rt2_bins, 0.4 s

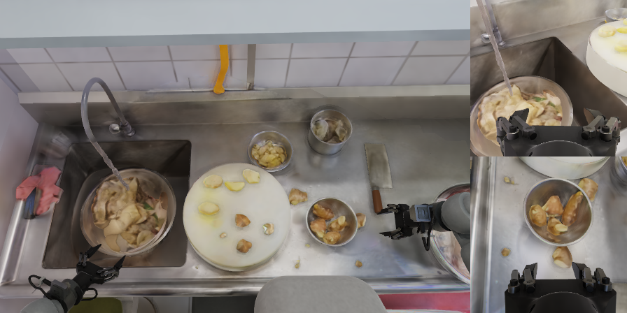R 365 -392 167, 17 29 -94, 98 0 18, 59. L 290 456 135, 74 -30 -60, -39 -92 -2, 89. Camera 54 53 1255, 45 1 -89, 0 -100 -1

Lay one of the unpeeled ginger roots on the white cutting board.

0 147 184 92 80 151 202 90 128 128 128 128 128 128 0
